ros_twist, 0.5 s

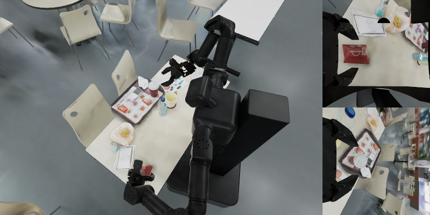R 373 -315 189, 75 19 -64, 24 -97 0, 107. L 289 335 34, 4 -45 -89, -100 -6 -1, 107. Camera 92 585 1312, 15 -50 -85, -96 -29 0

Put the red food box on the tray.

right_twist: {linear: {x: 0.000, y: 0.000, z: 0.000}, angular: {x: 0.00, y: 0.00, z: 0.00}}
right_gripper: {position: 0.108}
left_twist: {linear: {x: 0.000, y: -0.014, z: -0.027}, angular: {x: 0.00, y: -0.01, z: -0.01}}
left_gripper: {position: 0.102}
